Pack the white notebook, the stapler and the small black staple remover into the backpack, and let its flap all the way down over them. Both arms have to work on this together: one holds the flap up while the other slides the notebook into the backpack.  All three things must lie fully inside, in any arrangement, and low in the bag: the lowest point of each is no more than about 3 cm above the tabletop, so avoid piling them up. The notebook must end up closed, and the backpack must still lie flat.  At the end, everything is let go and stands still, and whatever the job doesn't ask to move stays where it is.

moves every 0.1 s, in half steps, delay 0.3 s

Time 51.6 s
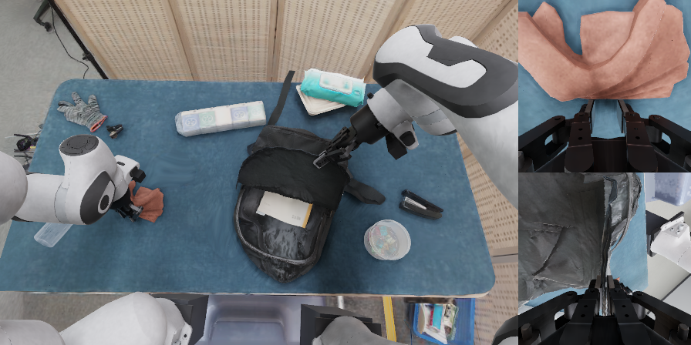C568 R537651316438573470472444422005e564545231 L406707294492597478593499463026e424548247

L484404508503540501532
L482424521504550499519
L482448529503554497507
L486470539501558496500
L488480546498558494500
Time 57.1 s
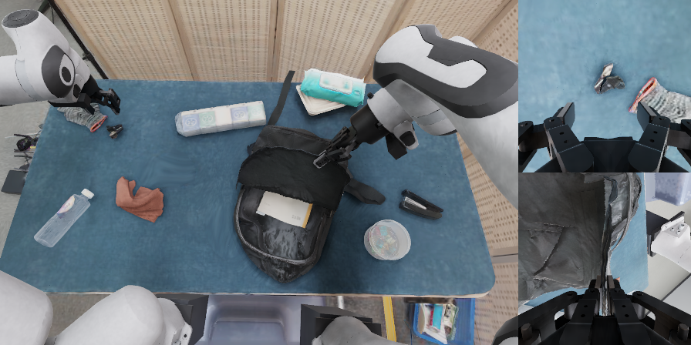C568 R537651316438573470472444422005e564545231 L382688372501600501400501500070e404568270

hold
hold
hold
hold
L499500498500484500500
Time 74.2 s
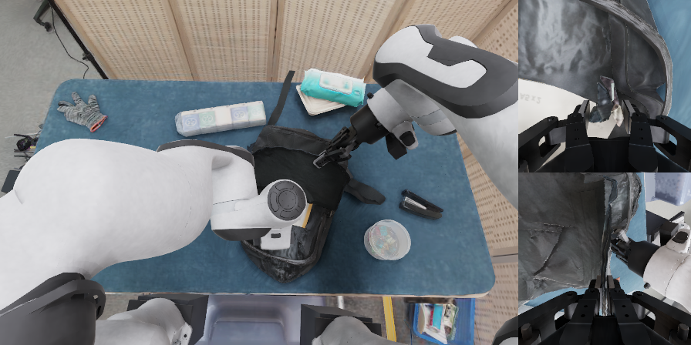C568 R537651316438573470472444422005e564545231 L508698293492599514400492495036e451548247

L507522515
L506518513
L508514512
L508508510
L508504510
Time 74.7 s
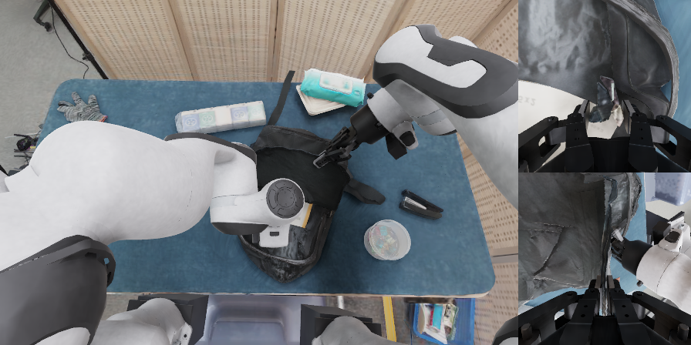C568 R537651316438573470472444422005e564545231 L507701295492599514400492496036e450550252

L508502510
L506502511
L505502509
L502504506
hold
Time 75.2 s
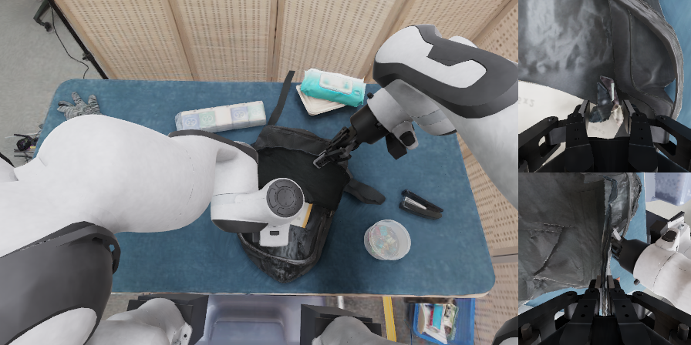C568 R537651316438573470472444422005e564545231 L508702295492599515400492497036e450551254

hold
hold
hold
hold
hold
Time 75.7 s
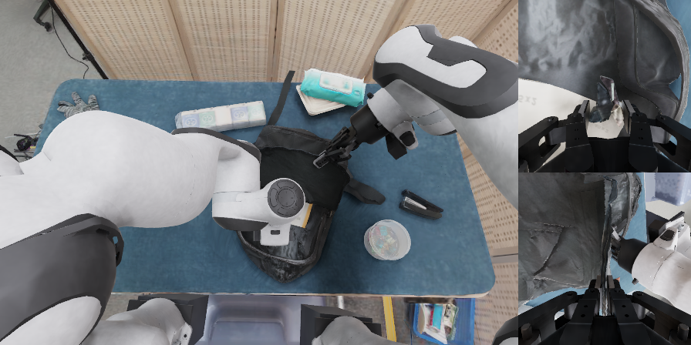C568 R537651316438573470472444422005e564545231 L509703296492599515400493498036e451551255

hold
hold
hold
L500498500500500500516
L500498500500500500516
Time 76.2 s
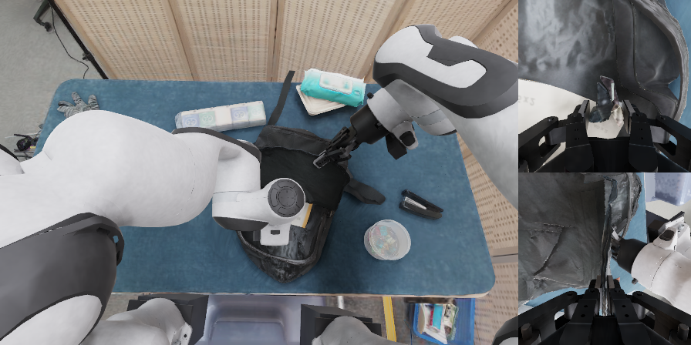C568 R537651316438573470472444422005e564545231 L508703296492598515400492498036e451551255

L500498500500500500516
L500498500500500500512
hold
hold
hold
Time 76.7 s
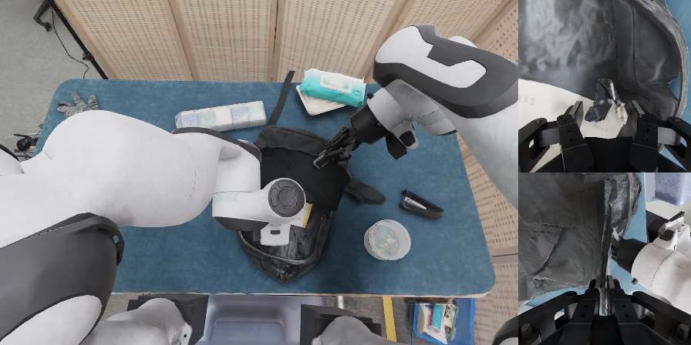C568 R537651316438573470472444422005e564545231 L508703296492598515400492498052e451551255

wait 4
L497478491496494499500
L492458484491486499500
L487446481489486497500
L476440485493486498500
R498510494 L466444486496488499500
R497520486503500501495 L461448486496488501500
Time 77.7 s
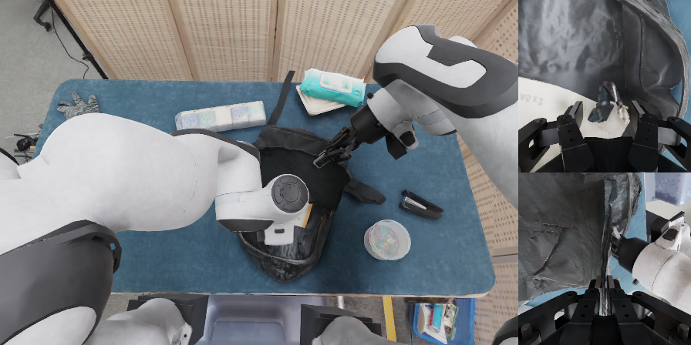C568 R537651316438573470472444422005e564545231 L510701295492599510401493493052e451550253

R496542474505500503495 L458438489491480499500
R494564464507500502495 L458428493488474496500
R494578462509500503495 L456418508486468490500
R492584463512500504495 L456414519487464487500
R492586469515500506495 L461414528484462484500
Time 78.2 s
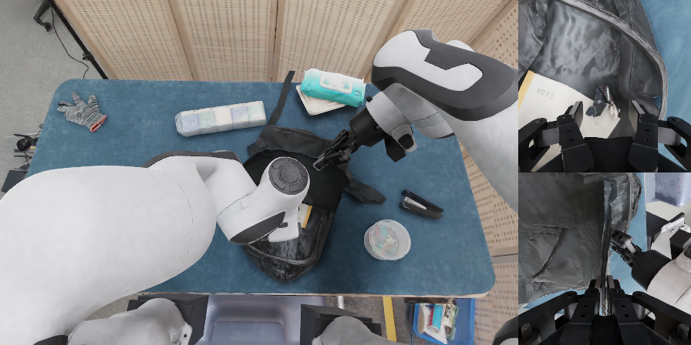C568 R537654314439573470472444422005e564545231 L510691291494600500402494481052e451545237

R492586475515500508495 L470414529482460483500
R491562486513500506495 L479422532478460480500
R491540497508502506495 L486428534478458480500
R489524506506502506495 L493440536477458480500
R489516510504502507495 L498448539473458484500
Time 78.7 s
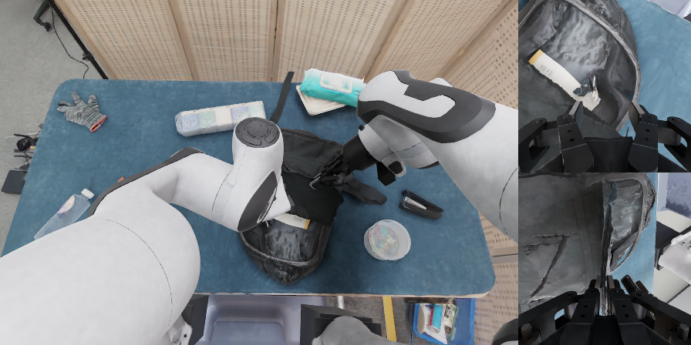C568 R538668307440575473473449418005e564545231 L503676293503599487410497457052e452544220

R489514510504502507495 L502458544472454486500
R489514510504502507495 L508468550469452489500
R489514510504502505495 L517482556467452490500
R491510511 L524492559463452489500
R495506510 L527500563461452490500
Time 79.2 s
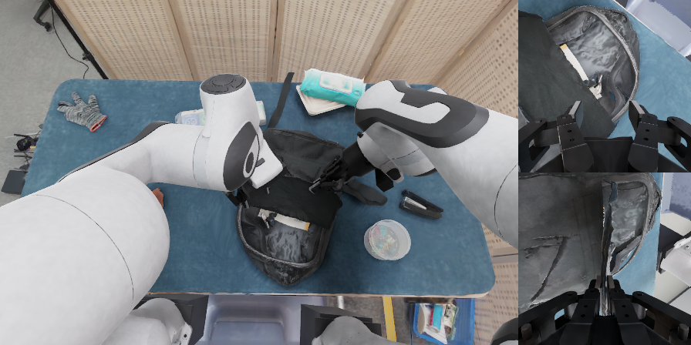C568 R538670306439575474474450418005e564545232 L501665298515595474424495436052e450543221

R499500509 L530502564461452490500
R503498508 L529502566461452490500
R503498508 L529500566461452492500
R502498506 L527498567461452492500
R502498506 L527498567461452492500
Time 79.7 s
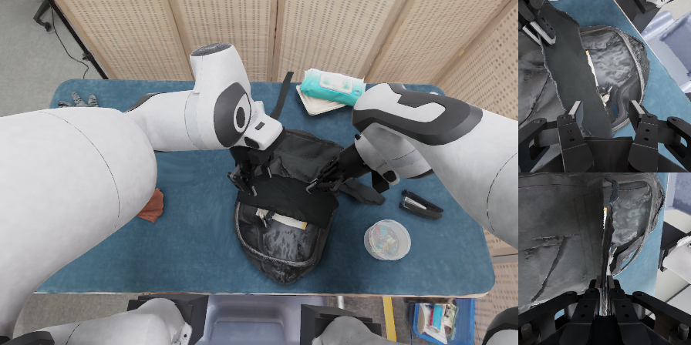C568 R536672306438574475474450417005e564545233 L504662306526589462444481419052e447544235

R502498506 L529506556468458492500
R502498506 L529518543472464492500
R502498506 L530532521481476494500
R502498506 L529538505487484494500
L529540499494490496500
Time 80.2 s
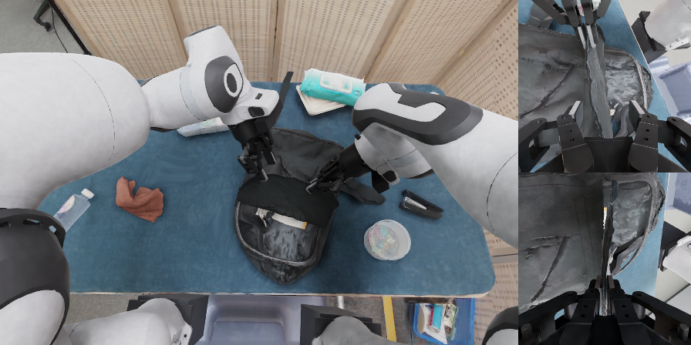C568 R536672306438574475474450417005e564545233 L509662314539579453467464413052e443548250

L524532502499490496500
L522530503501492497500
L518530502501492497500
L514532504502492499500
L513532502502492499500
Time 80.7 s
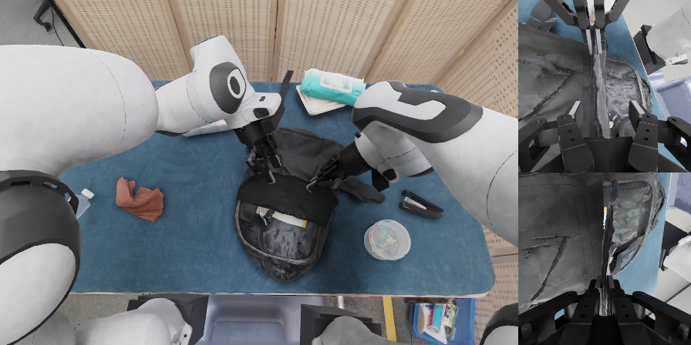C568 R536672307438574475474451417005e564545233 L513666313543575449471458414052e442551256

L513534502504492499500
L513532500503492497500
L511532501503492497500
L508528504501492497500
L504524507503492497500
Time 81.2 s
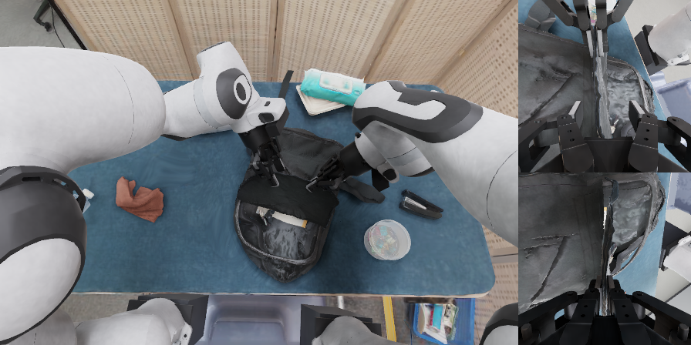C568 R536672307438574475474451417005e564545233 L516669312542575449471458414052e443552258

L503520509503492497500
L501518510504492499500
L501516510504492499500
L501516510504492499500
L500514506502494499500
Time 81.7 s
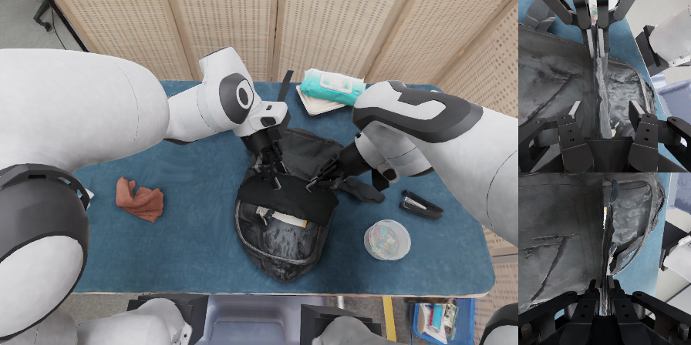C568 R536672307438574475474451417005e564545233 L517671311543574449471458414052e443552258

L499510503
L499506503
hold
hold
hold
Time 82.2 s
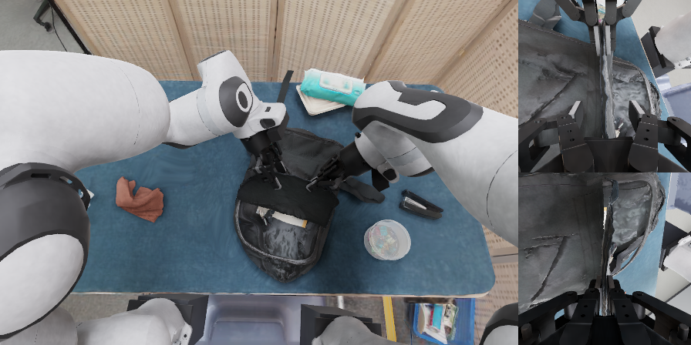C568 R536672307438574475474451417005e564545233 L517673312544575451474459413052e443552259

hold
hold
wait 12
R501500497500500500540 L499500498499500498460
R501500497500500500540 L499500498499500498460
R501500497500500500540 L499500498500500500460
